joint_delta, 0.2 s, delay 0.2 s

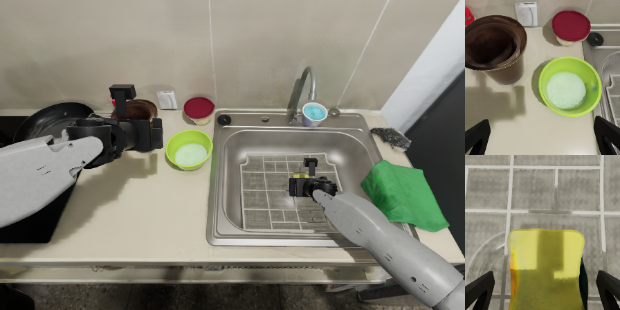R joints -13 -38 42 90 -68 -33 -37, 587 -221 -80, 58 1 -82, 2 -100 0, 89. L joints 37 75 -49 -129 109 26 -57, 540 281 277, 73 -2 -69, -1 -100 1, 90. Torso joints -96. Base. Head 0 54. Camera 160 60 712, 58 -1 -81, 0 -100 1

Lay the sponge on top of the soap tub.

R498501501496501500502443 L500500500500500500500499 B500500500
